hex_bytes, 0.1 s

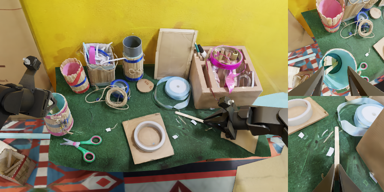R 252 721 372, -75 61 27, 35 3 93, 7. L -231 596 355, 28 83 48, 94 -14 -30, 41. Camera 738, 5 84 54, 100 -6 0

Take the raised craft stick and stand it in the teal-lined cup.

7FD7C67D780C7E77E1FE284D8217D07F9818813951
